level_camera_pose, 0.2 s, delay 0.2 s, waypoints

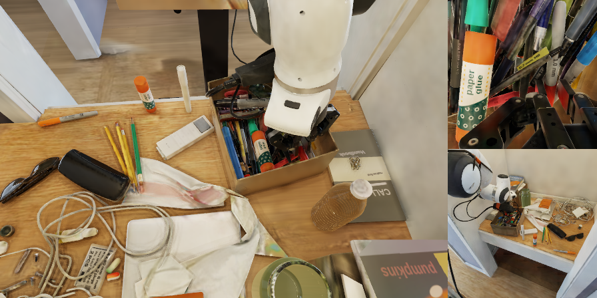R 154 492 256, 19 98 -7, 92 -16 35, 22. Camera 553, 0 89 45, 100 0 0
R538623314519598493592484535022

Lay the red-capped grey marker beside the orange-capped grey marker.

R540625311520598492592484535022
